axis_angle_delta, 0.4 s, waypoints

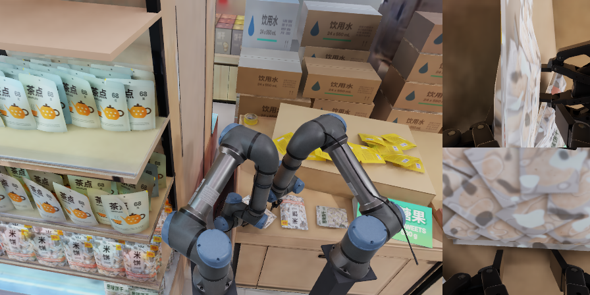R 511 -124 -163, -10 11 -99, 75 66 0, 49. L 452 -34 -135, 48 -76 -44, 24 -37 90, 60. Camera -501 368 1165, 76 -14 -64, -14 -99 5

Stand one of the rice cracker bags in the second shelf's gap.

right position: -0.3 0.4 0.0; rotation: 0.79 0.59 0.16 2.0; gripper: 5.0
left position: 0.1 -0.1 0.1; rotation: -0.80 -0.60 -0.02 0.8; gripper: 6.0
